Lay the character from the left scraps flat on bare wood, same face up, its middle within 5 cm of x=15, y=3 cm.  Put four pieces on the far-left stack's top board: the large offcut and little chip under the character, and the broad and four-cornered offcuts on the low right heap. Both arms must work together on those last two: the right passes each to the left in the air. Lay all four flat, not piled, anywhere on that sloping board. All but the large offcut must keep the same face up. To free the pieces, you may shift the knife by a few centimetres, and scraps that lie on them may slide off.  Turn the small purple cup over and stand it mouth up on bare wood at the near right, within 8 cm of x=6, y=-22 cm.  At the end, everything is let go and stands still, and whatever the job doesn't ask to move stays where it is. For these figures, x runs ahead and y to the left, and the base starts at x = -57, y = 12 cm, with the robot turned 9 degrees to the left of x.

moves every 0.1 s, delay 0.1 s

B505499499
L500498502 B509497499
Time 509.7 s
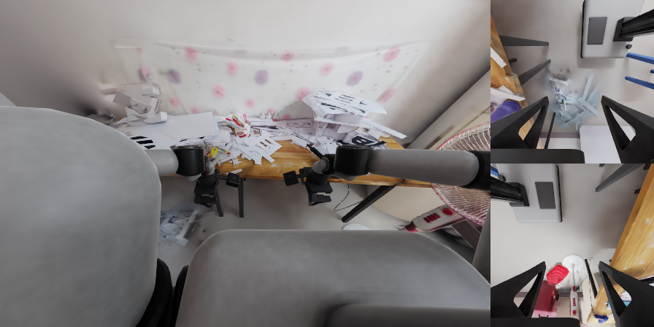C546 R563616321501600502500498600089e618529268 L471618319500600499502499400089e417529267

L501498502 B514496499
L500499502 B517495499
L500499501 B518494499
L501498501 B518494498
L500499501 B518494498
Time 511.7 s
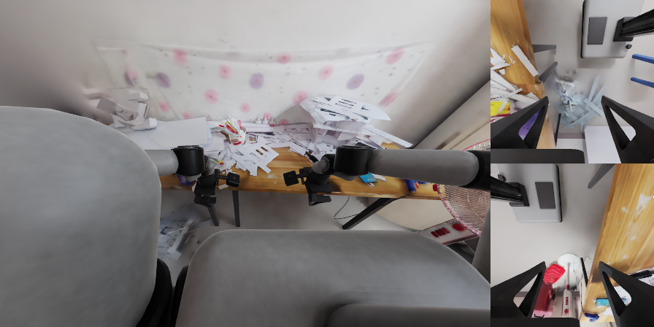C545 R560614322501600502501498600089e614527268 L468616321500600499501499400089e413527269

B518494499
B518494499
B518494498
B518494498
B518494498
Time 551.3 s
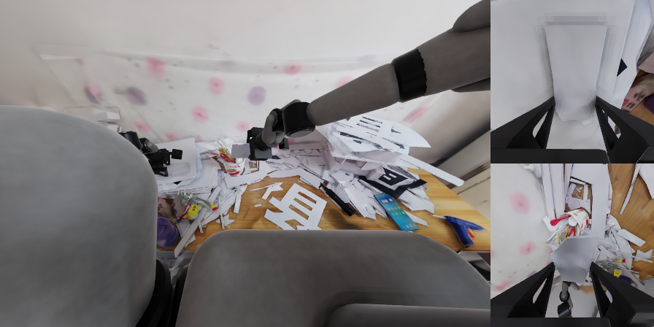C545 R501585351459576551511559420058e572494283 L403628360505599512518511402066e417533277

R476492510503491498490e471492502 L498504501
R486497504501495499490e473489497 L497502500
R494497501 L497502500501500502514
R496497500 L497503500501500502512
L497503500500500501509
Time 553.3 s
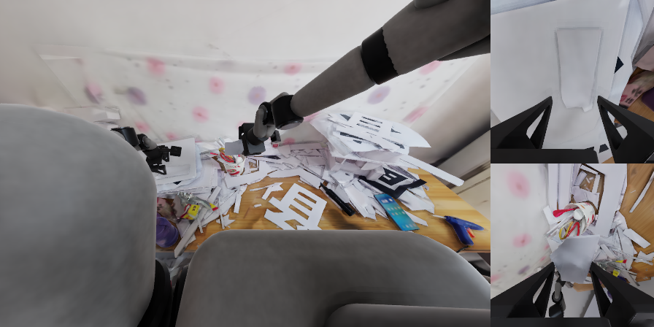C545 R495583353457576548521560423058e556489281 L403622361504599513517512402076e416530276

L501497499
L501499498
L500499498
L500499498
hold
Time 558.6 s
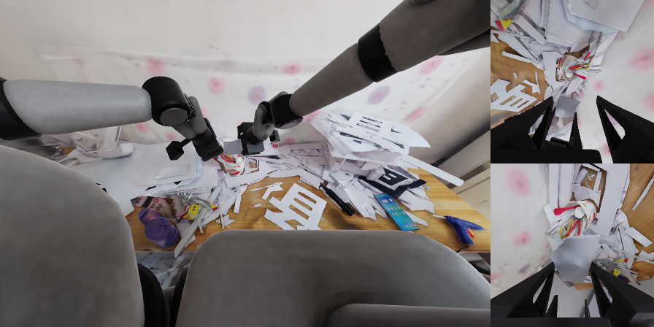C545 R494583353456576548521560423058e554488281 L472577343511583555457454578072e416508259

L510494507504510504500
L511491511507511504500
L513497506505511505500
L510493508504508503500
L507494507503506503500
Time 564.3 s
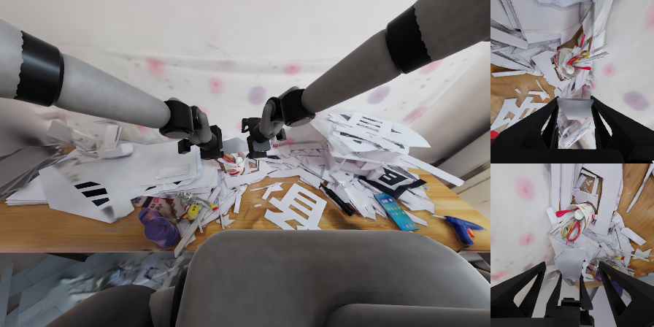C545 R500579350457575549517561422089e558484275 L474584349520578559487443581052e436490263

R531507485491516501500 L473501495500485493490e494499486
R532512485491517501500 L475500497501482492490
R532513485491516501500e528505495 L476501497500481492490
R532512486492516502500e532507496 L476504496499481492490
R530513486491517503500 L476505496499481492490e482512489
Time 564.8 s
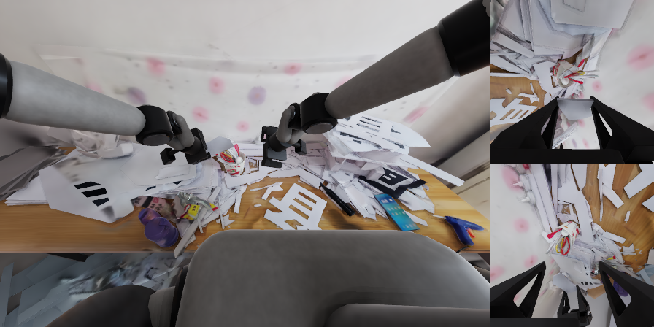C545 R515583342468582547494548412089e567483270 L460585347512576563460445574052e432491256

R532515485491518502500 L476507497500481492490e480515490
R531515485492517502500 L475510496499481491490
R532515485492517502500e528511495 L473513497498480491490
R532515485491517502500e531513495 L474511502499481492490
R530515485491517503500 L474511508500481492490e489513503
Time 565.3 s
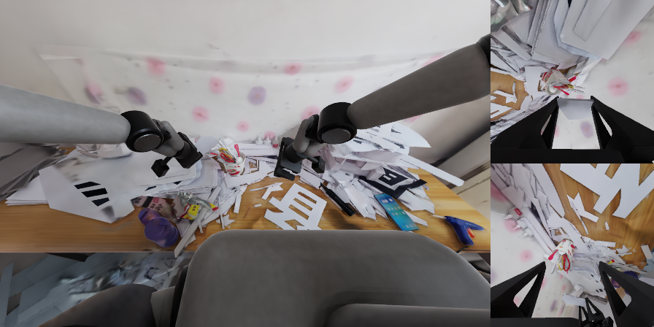C545 R530590334478588542467533412089e577486268 L449588347502576565432453556052e425496253

R530514485492517502500 L471514509499480492490e489514506
R530515485492517501500 L475516506498480492490
R533516485491517501500e525514493 L479516504498481492490
R532516486491518502500e527516493 L485512507499481492490
R532516487491519503500 L485510510500481492490
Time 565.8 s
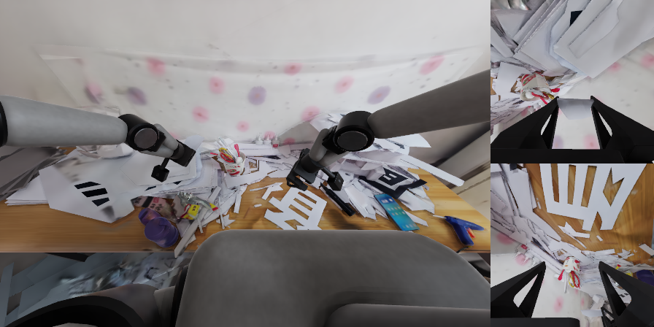C545 R545597327486593533442519421089e587490265 L438593351490577563412463530052e422500256

R531515488490518502500 L486512510500481492490
R531515490491518501500 L487512510500481492490
R531515492491518501500e517515497 L487512512500482492490
R531516491490518501500e518517498 L487512513500482492490
R530515495492519502500 L487514513500481492490
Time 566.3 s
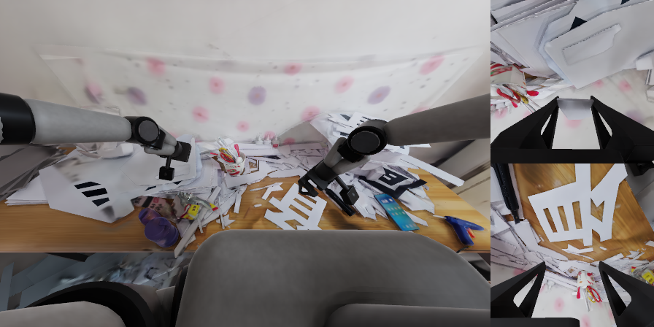C545 R558604321490597520420504440089e595496262 L430597356479579558403475499052e421504261

R529515495493520501500 L488514513500481492490
R525513497497520500500 L487515515500481492490
R525512498499520500500 L487515516500481492490
R524511500499520500500 L487516516500481492490
R526513500499521499500e512512493 L487516515500482492490
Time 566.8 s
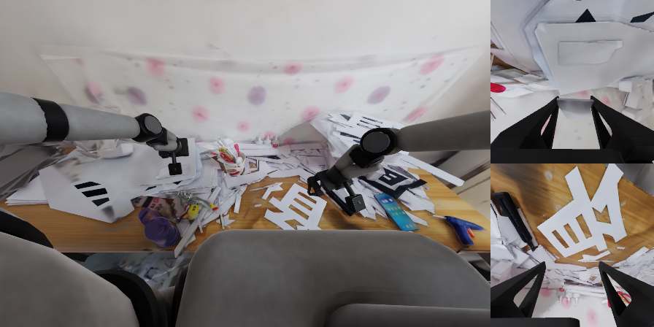C545 R570610320493599516405498470089e599500261 L423602364471582550406487467052e422510269

R524513501499520499500e512512494 L487516515500482493490
R523512501499521500500 L486516515500481493490
R523512503499521500500 L488517516500481492490
R523510507500520500500 L488517516500481492490
R522510507500520500500 L487517515500481492490
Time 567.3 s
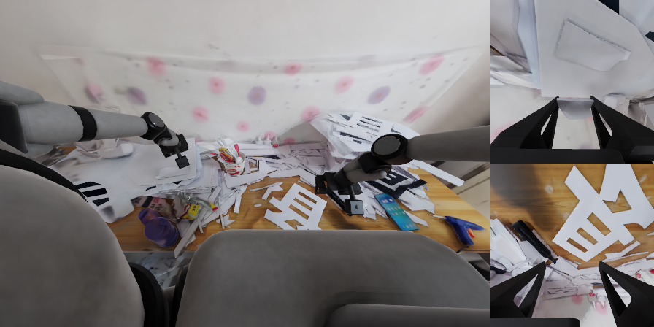C545 R580616321499599515400498505089e603505259 L415608372467586540421498439052e423518278

R521511506499520499500 L488517514500481492490
R521511507499520499500 L488518514500481492490
R521510508500520499500 L489519513500481492490
R520511508499520500500 L492521511499482493490
R520511507499520500500 L493523509499483493490
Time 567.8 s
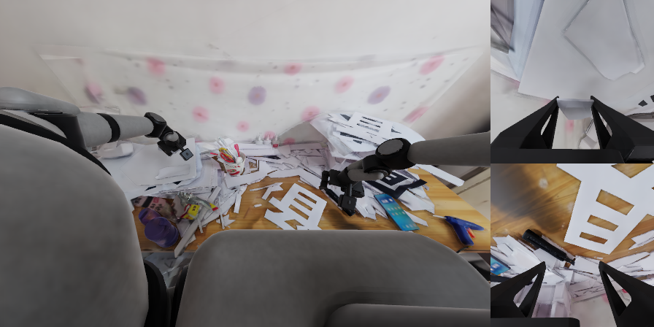C545 R589621325503599515408497539089e605508261 L408614380466590529445506417052e427527287

R521511508499520499500 L497528507500490496490
R519511506499520500500 L497533504500497498490
R519511506499520500500 L499529502
R517511505498520500500 L501521500
R516512504498520499500 L503510501
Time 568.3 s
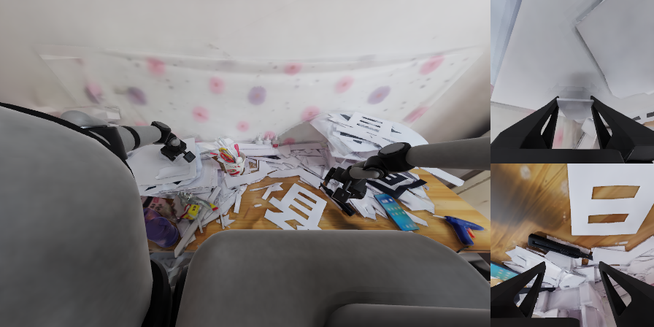C545 R599625329507599512428497569089e606512264 L406626382467591524456508411052e432536293

R514511504499519499500 L502503502
R515515503499519500500 L500501501501500500516
R518517503499520500500 L500501501501500500516
R517518501498519500500 L500501501501500500512
R512519498498517500500
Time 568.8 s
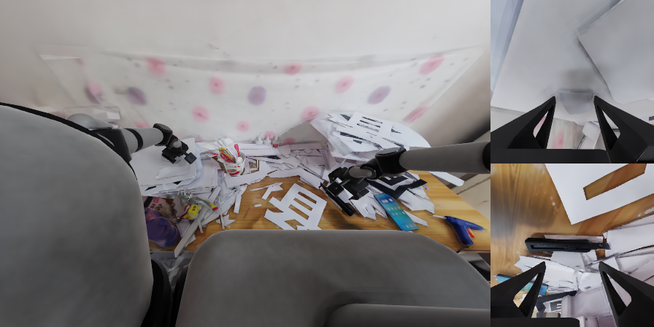C545 R607631333511599508456497590089e606517267 L406628383468591525455508411065e433538293

R506512498499509500500
R502505498
L499493500
L499487500
L499485500
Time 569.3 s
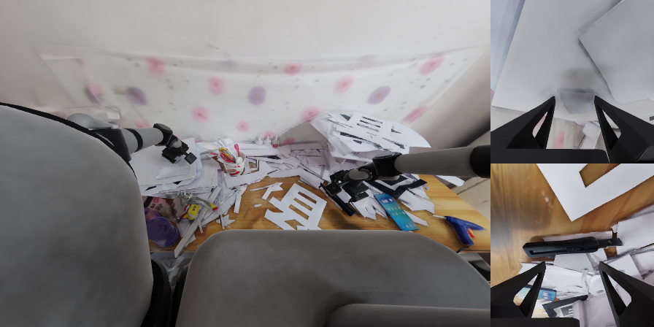C545 R609635332512599506467498594089e607520269 L407627383468591525455508411066e432537293

L498489500
L499493498
L500495497
L499494497
L499492499
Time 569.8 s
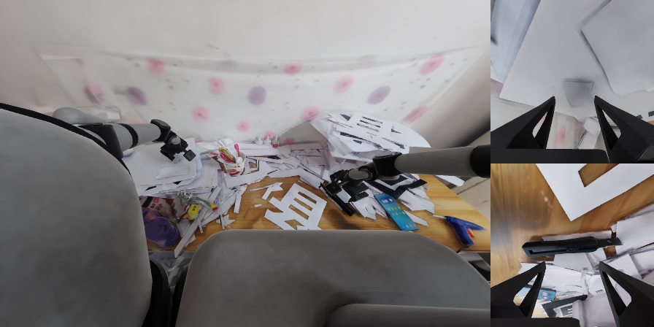C545 R609635332512599506467498594089e607520269 L407623383468591526454509411066e431535292

L499493498
L500494498
L500495498
L500497498
L500498497
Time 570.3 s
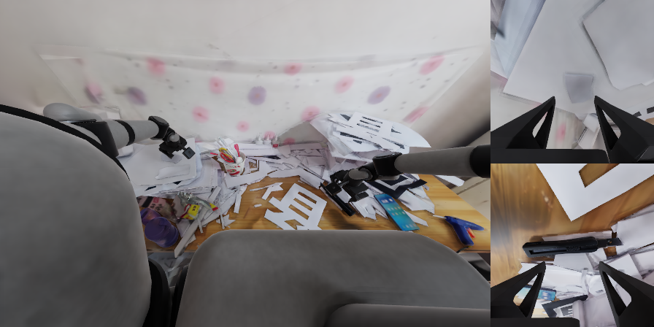C545 R609635332512599506467498594089e607520269 L407620384468591526455509411066e431533291

L500500497
L499500498
L499500498
hold
hold
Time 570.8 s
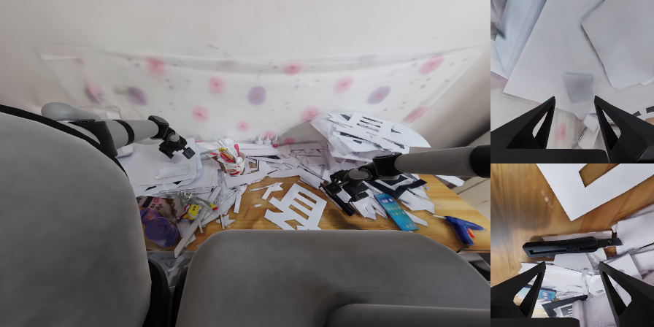C545 R609635332512599506467498594089e607520269 L407619383468591526455509411066e430532291

hold
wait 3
L508500492498506500500
L517499484497512501500
L523498479497516501500
L525496479497518500500
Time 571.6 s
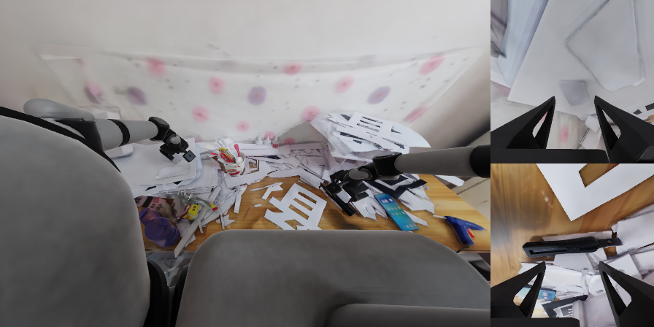C545 R609635332512599506467498594089e607520269 L411620378469592525446505416066e428529288

L524495478497519500500
L523495479497519501500
L524495478497519502500
L526496478497520502500
L527496478497520501500
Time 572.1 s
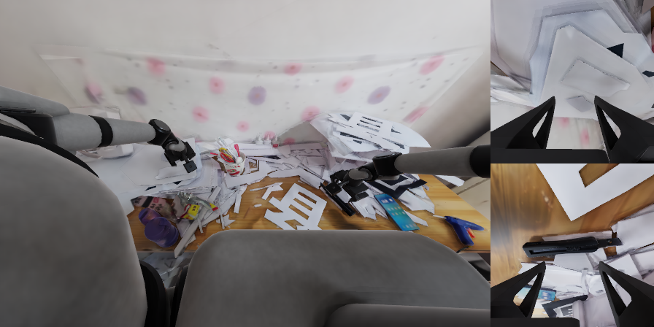C545 R609635332512599506467498594089e607520269 L423619366476593527423498436066e424522281

L525496478497519501500
L525496478497519501500
L526497478496520501500
L527498478496520501500
L527498478496520501500
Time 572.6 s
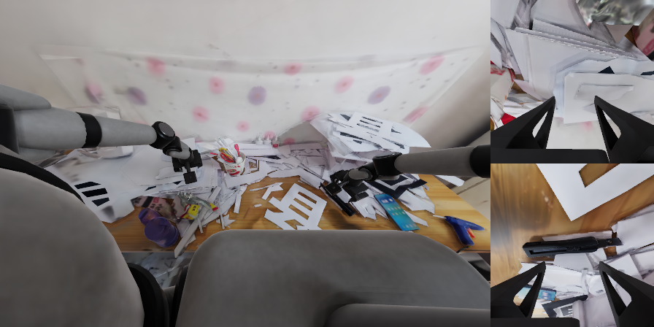C545 R609635332512599506467498594089e607520269 L436618354483594528407493465066e423516276

L528499479496520501500
L527499480496520501500
L528500481496521501500
L528501481496521501500
L529502483496521501500
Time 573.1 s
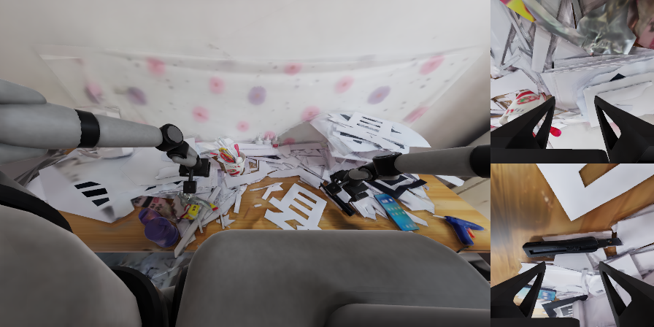C545 R609635332512599506467498594089e607520269 L448618344489596526401489498066e423513274

L530503483495521501500
L531503484495520501500
L533504483496519501500
L535505484496519501491
L535507484495520501491
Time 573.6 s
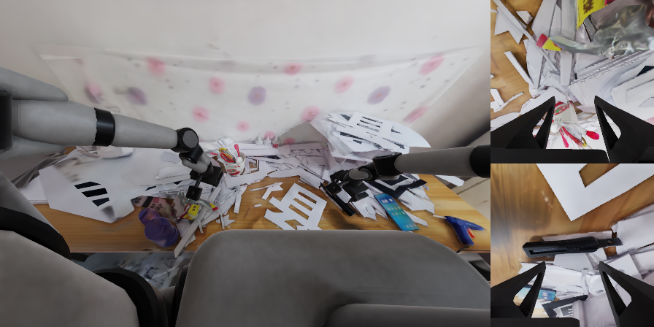C545 R609635332512599506467498594089e607520269 L462620336495597522406488531064e426512277

L535508487495520501489
L536509487495520501494e511510517
L536510488495520501491e513512519
L538511489495520500494
L537511491495520501491
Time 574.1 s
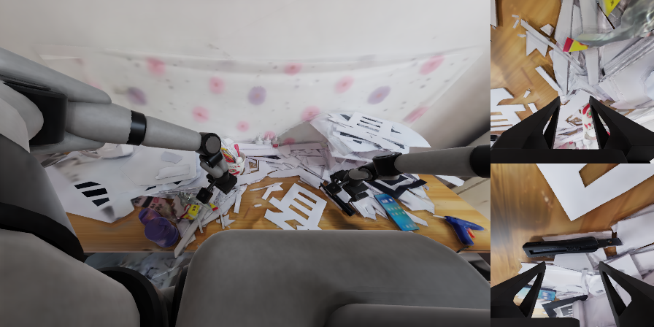C545 R609635332512599506467498594089e607520269 L478623330499599516421489560047e433515285

L537511493495520501494
L536512495495519501490
L536513495495519501494
L536513494495520501490
L534512494496519501494
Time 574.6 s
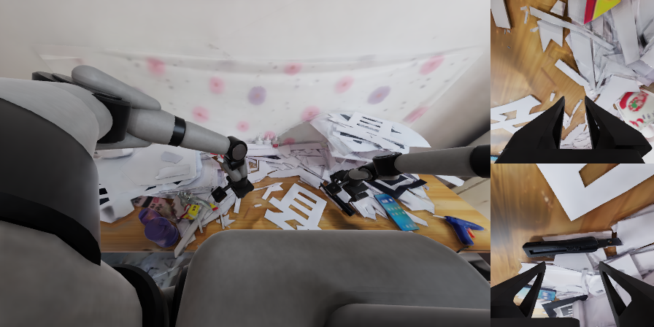C545 R609635332512599506467498594089e607520269 L495629327501600508445493583032e443522295

L522507496497512501500
L518507497497511501496
L515508498497511501495
L516509497497511501500
L512506495497507501500
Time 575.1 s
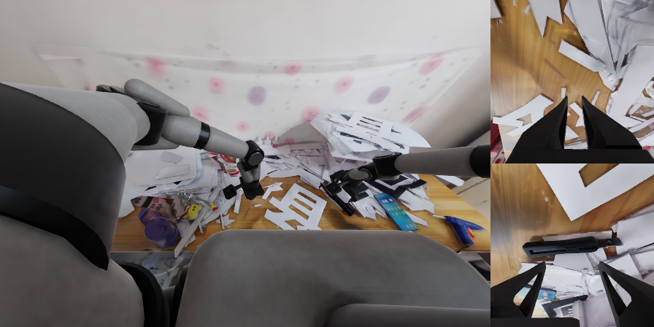C545 R609635332512599506467498594089e607520269 L506633326501600504465497593023e452526300

L507507497498505501500
L505507498499505501500
L505508498499505501500
L507506497498504501500
L505505498498503501500
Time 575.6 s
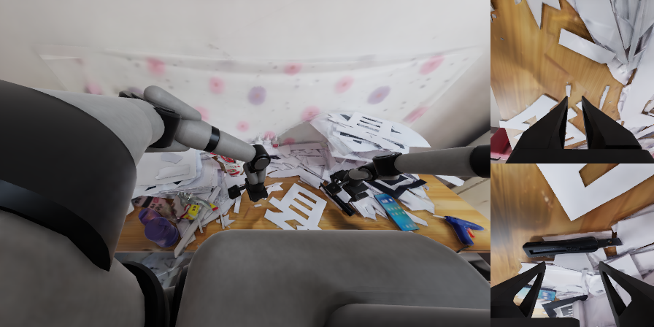C545 R609635332512599506467498594089e607520269 L510636325501600502473498596023e457529302

L504505498499503501500
L503505498499503501500
L504506498498503501500
L503504499499503500500
L501503498
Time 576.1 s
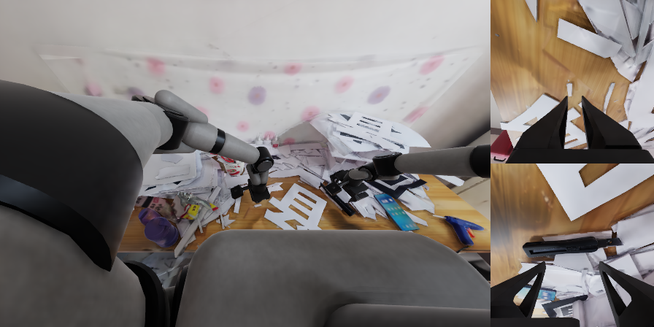C545 R609635332512599506467498594089e607520269 L512637325500600501477499597023e459531303

L500501498
hold
hold
R503508500499499500500 L504509496
R507516500497498500500 L507518493
R506519499497498500500 L507520493
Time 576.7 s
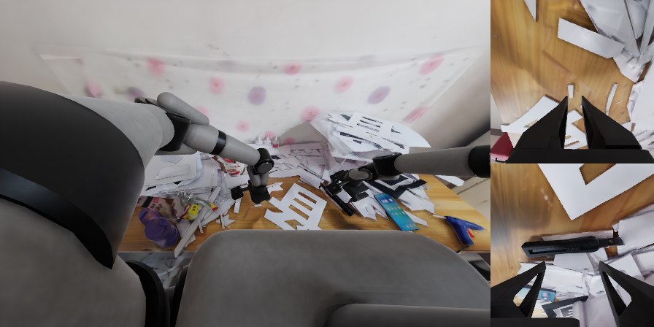C545 R611637332511599505467499594089e606521270 L512640324500600500478500597023e460532303

R501517499 L505516496
R498513501 L502513500
R499511502 L501512501
R497508500 L500508501
R500500500500500500500 L500500500
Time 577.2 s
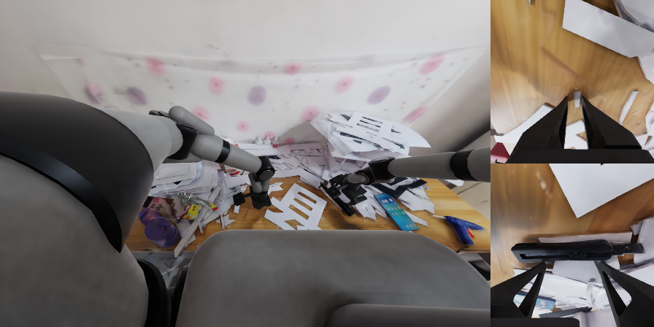C545 R613643332512599502466503594089e606525273 L514646322500600500478501598023e462537304

R500500500 L500500500500500500500
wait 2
R499501501 L500501501
R497501502500499500500 L500501502500501500500
R496501502500498501500 L500501503
R496502503 L499502504500502501500
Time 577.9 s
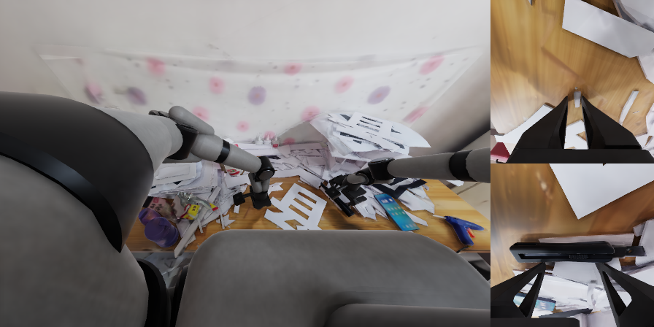C545 R613643332512599501466503594089e606526273 L514646322500600499478501598022e462537304

R496502503 L499502505
R496502503 L499502504
R497501502501498500472 L499502503502500500483
R497501502501498500472 L499502503502500500483
R498501501500499500484 L500502500500500500493
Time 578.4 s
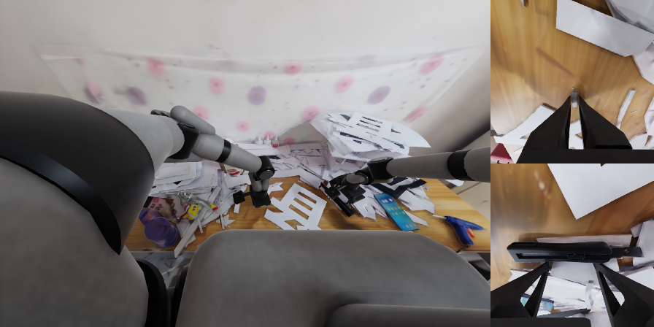C545 R612643332512599502464503593075e606526273 L514646323500600499480501598010e462537304

R499501501500500500490
R498501500500499500490
R498501500500499500490
R498501497 L500495499
R498501495 L500488499
R498500493 L499483500
R499499491 L499480502
R499493491 L498480503
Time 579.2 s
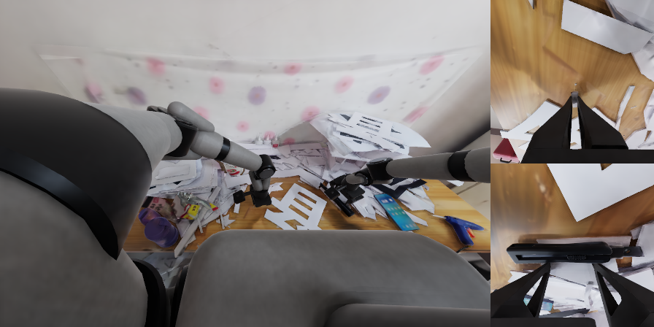C545 R611643332512599503464502593073e606525273 L514643322501600499480501598008e462535304

R500487493 L499479503
R502483496 L499486502
R504481501 L499493501
R506484498 L499497499
R505488495 L500498499
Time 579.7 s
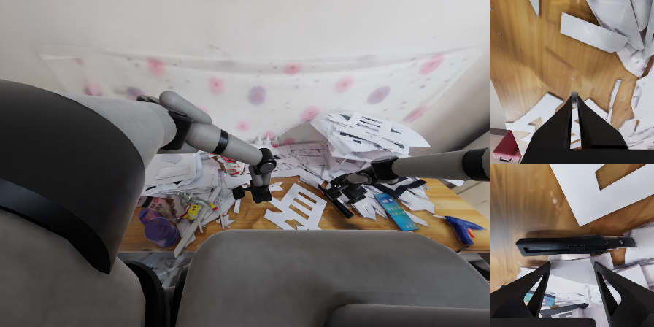C545 R610639330511599504462501592073e607522270 L514638323500600500480500598008e461531303

R505489496 L500497499
R505490497 L500497499
R505491497 L501498500
R504492496
R503492496
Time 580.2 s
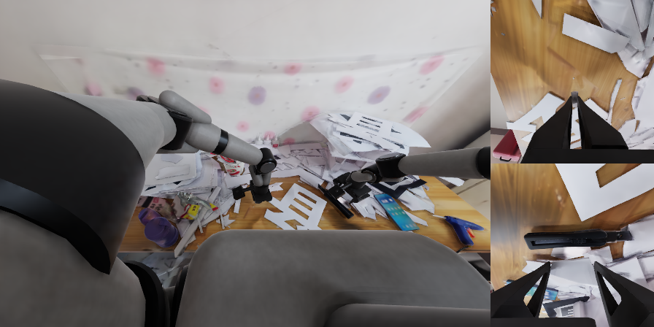C545 R611635329512599504462501593073e607519268 L514637323500600499480501598008e461531303

R503492497
R503494497
R503496497
R503497497
R503497498
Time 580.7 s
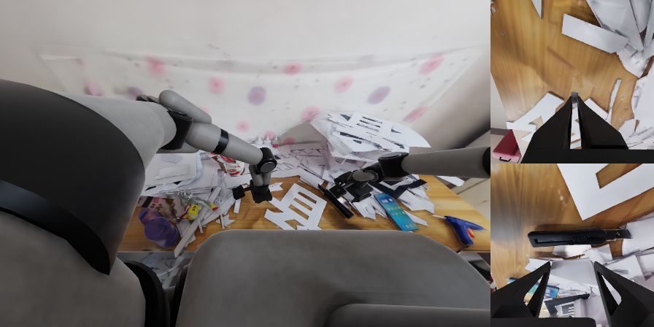C545 R611634329512599504462501593073e607518266 L514637323500600499480501598008e461531303

R503497498
R502498499
hold
hold
hold
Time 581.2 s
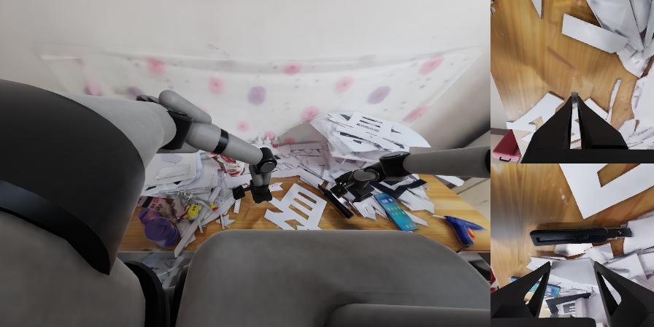C545 R611633328512599503463502593073e607517266 L514637323500600499480501598008e460530303

hold
R496499490500500502490 L488496501501493500500
R492499480499499504490 L477493502502487499500
R490500473499498505490 L464491504502482500500
R489499473500498504490 L461490505502480499500
R487499474500498505490 L464489505503480499500
R488499474500498505490 L465489506504479499500
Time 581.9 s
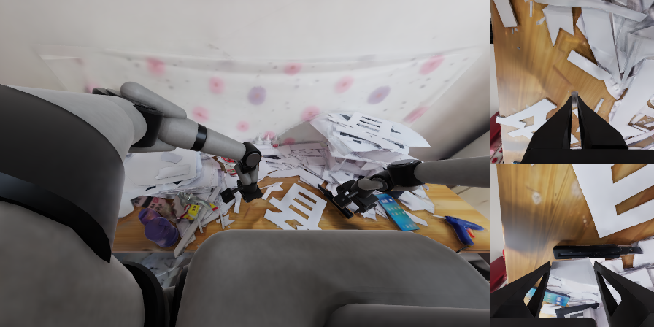C545 R606633315505600499461503592073e609515259 L501633323500600500455500589008e449526299

R490501475501498505490 L465489506504479498500
R489503473501498504490 L464488506503480498500
R489506474500498504490 L462489505503480499500
R489507475500497505490 L463490504503479499500
R490510477501497505490 L464491504503479499500
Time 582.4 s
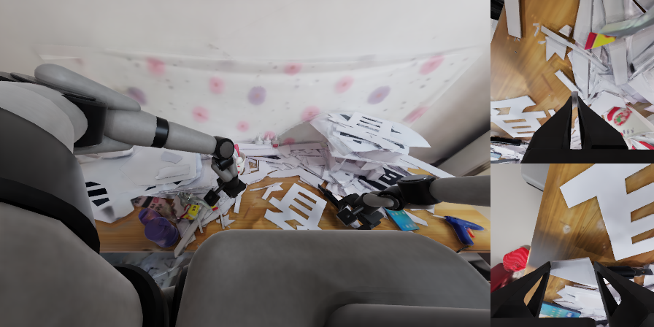C545 R600635301498600497458502591073e610513253 L484627325502600505427498568008e435519289

R489514474500497506490 L463491505503479499500
R491519480500498504490 L465491507503479499500
R494523487 L465492508503479500500
R497520495 L466493510503480500500
R497516499e504513507 L467494512502480500500
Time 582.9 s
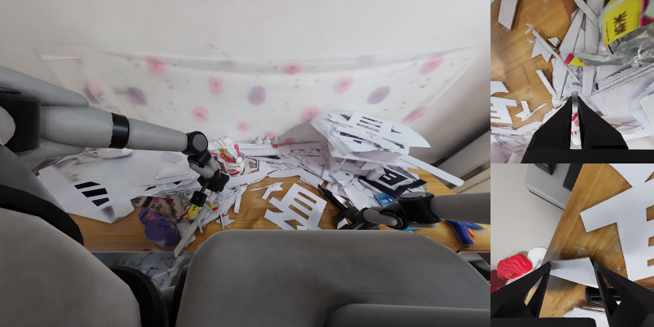C545 R595642291491600496455499589073e611515252 L469622328502600510408498538008e427515279

R502508502e503508502 L467495516503479500500
R503504501 L468494518503478499500
R501502499500500500517 L470495520503479499500
R501501501500500500517 L470496520503479500500
R500500502501500500513 L472498521503479500500
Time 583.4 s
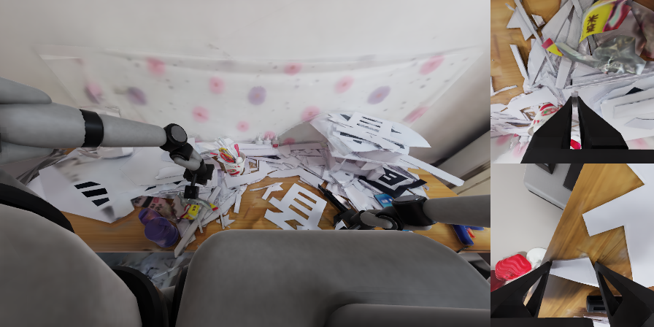C545 R595645291491600496455499589081e611518254 L455619336499599513400499504008e423513275

R500500502 L473499522502479499500
L473500525502479500500
L474501525502479500500
R501490501500499500500 L477502526502479500500
R501480500500498500500 L480503528502480499500
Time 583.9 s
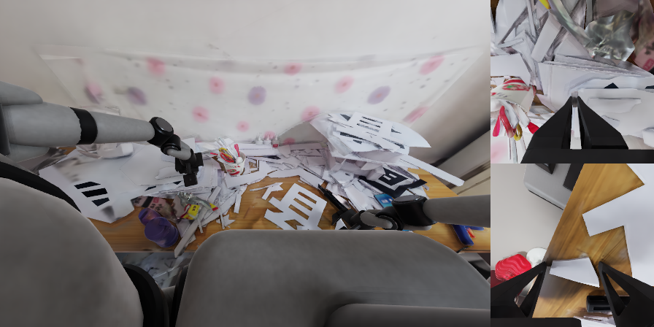C545 R596645291491600496455499589088e611518253 L442617348495599516405501467008e423515276

R503481501501490499496 L481504529502480499500
R503489499501483499500 L480504529502480500500
R503495497501481499493 L481505529501480500500
R503495499501480499500 L482505530501480499500
R503494501502480499493 L482505529501480499500
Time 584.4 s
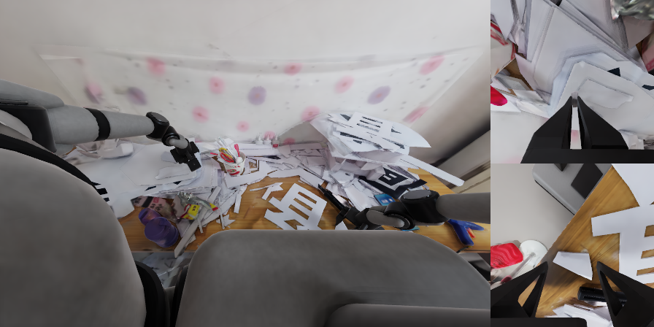C545 R596639290493600496436499576081e611514250 L432617364491598518423504437008e425521282

R501494501502480499500e501499497 L481506528501479499500
R502495500501480499494 L483508525501479500500
R502495499501481500500 L486511522501480500500
R501495497501481501493 L491520516500488499500
R501494499502480500495 L493527511500494500500
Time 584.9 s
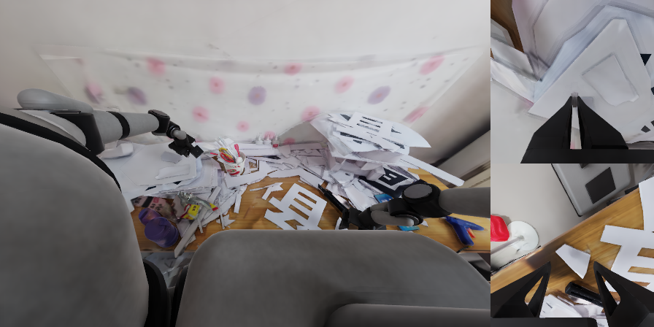C545 R598637290495600496413498549070e611513249 L424618378487598518449509415008e430528290

R502494502502480499493 L496527502
R502494500501480499500 L501523499
R501494500501480500494 L501511500
R501494500501480500500 L499504500
R500496500501480500494 L498502500500500500514
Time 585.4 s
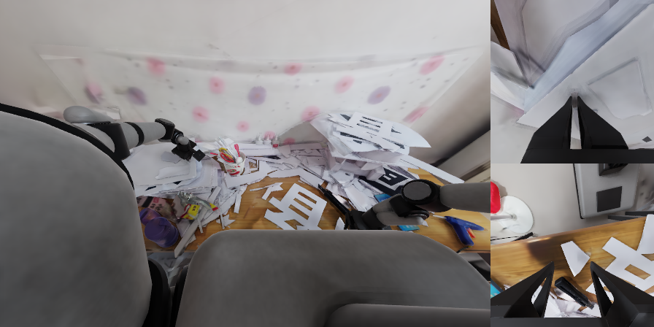C545 R599634289498600497401498516059e610512249 L423627380486598516452508413008e434535294

R500497500502480500500e502501497 L498502500500500500514
R500503500502480500500e503504500 L498501500500500501510
R499509499501481500500 L498502499
R498514494499482500500 L499501500
R496513498500483500500
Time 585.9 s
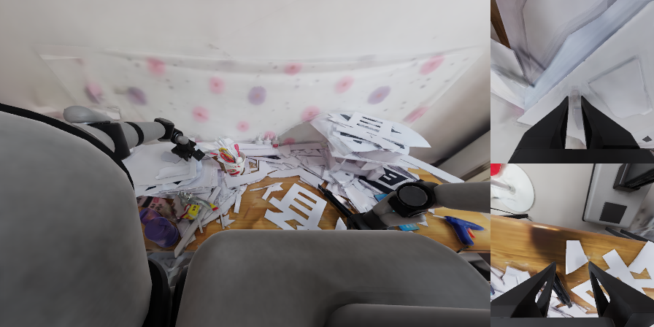C545 R600635290500600500402500481054e610512250 L423626380486598517452508413021e434535294

R499507500500490500500 L499494500
R499503498500497500500 L499488500
L500485500
L498488500
L497492499
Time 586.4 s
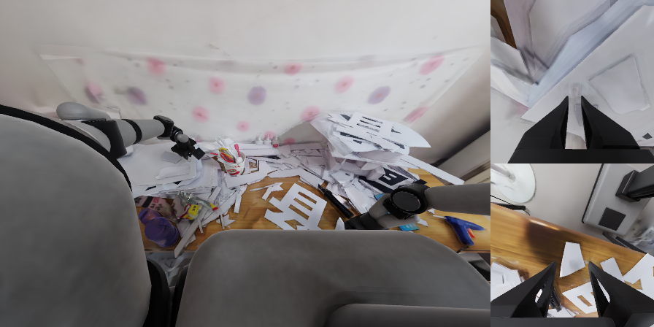C545 R599637290500600500405500470054e610513253 L423623380486598517451508413021e433533293

Re503503496 L498494498
Re503504496 L499493498
L499491499
R501500498 L498492499
L498493499
